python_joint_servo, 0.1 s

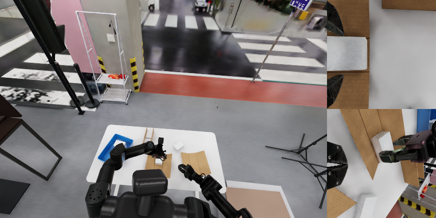R joints 18 -66 14 -123 -29 16 11, 400 -197 94, 59 56 -58, 78 -59 21, 0. L joints -70 13 -90 -68 138 29 67, 481 -15 27, 17 -1 -98, -2 -100 0, 73. Camera -95 -68 1330, 68 5 -73, 10 -99 3
right.servo_j([0.310, -1.147, 0.250, -2.148, -0.512, 0.273, 0.186])
right.gripper.move(0.000)
left.servo_j([-1.225, 0.224, -1.577, -1.182, 2.409, 0.508, 1.170])
left.gripper.move(0.073)

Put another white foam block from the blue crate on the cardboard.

left.servo_j([-1.248, 0.294, -1.534, -1.333, 2.471, 0.472, 1.282])
left.gripper.move(0.074)
